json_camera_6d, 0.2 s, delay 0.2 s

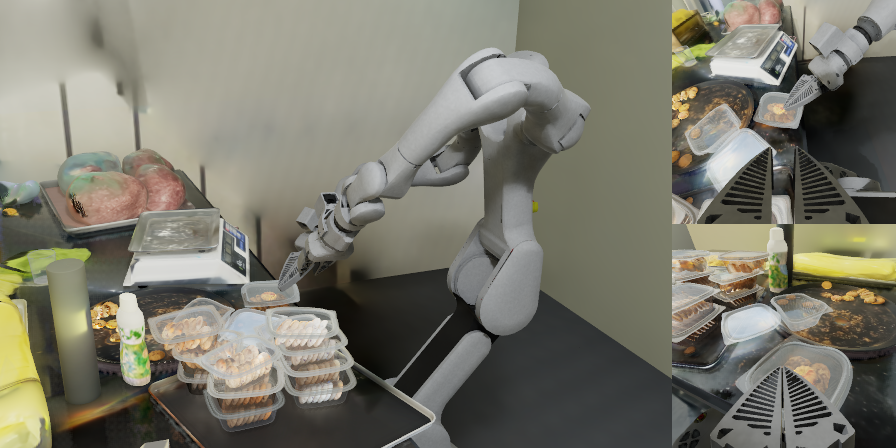R -139 161 1863, -55 75 -38, -74 -22 64, 0. L -63 106 1654, -35 47 81, 91 -4 41, 28. Base. Camera 859, 0 -94 -34
{"right": {"position": [-0.139, 0.161, 1.863], "rotation": [-0.390, -0.627, -0.674, -0.739, -0.225, 0.636], "gripper": 0.000}, "left": {"position": [-0.063, 0.106, 1.654], "rotation": [-0.225, -0.882, 0.415, 0.911, -0.040, 0.411], "gripper": 0.028}, "base": [0.000, 0.000, 0.000]}

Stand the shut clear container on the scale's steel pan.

{"right": {"position": [-0.139, 0.164, 1.864], "rotation": [-0.390, -0.627, -0.674, -0.739, -0.225, 0.636], "gripper": 0.000}, "left": {"position": [-0.063, 0.104, 1.643], "rotation": [-0.252, -0.881, 0.399, 0.897, -0.058, 0.438], "gripper": 0.030}, "base": [0.000, 0.000, 0.000]}
